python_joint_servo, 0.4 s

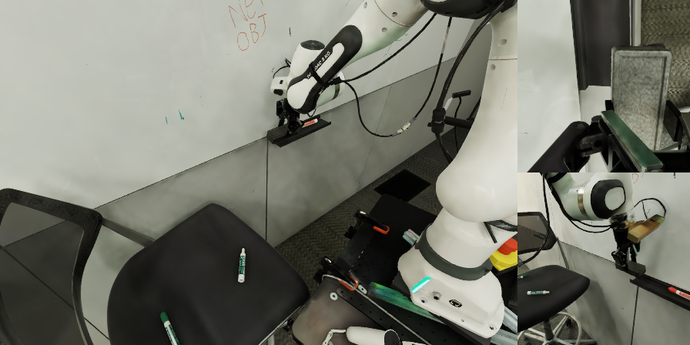R joints -27 20 10 -126 -11 163 -84, 605 -175 104, 27 -8 -96, -93 23 -29, 49. Camera 93 528 653, 51 -55 -67, -74 -68 0
arm.servo_j([-0.465, 0.346, 0.169, -2.195, -0.186, 2.849, -1.472])
arm.gripper.move(0.049)

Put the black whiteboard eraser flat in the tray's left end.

arm.servo_j([-0.614, 0.491, 0.234, -2.088, -0.160, 2.937, -1.656])
arm.gripper.move(0.009)
